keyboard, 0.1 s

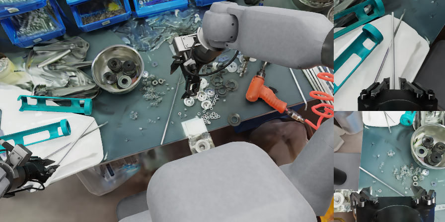R 29 912 385, -33 94 -12, -33 0 94, 88. L -351 1035 170, 23 92 30, 80 -1 -59, 19. Camera 1076, 0 95 32, 100 0 0

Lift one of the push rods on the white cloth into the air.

L> f1 x1
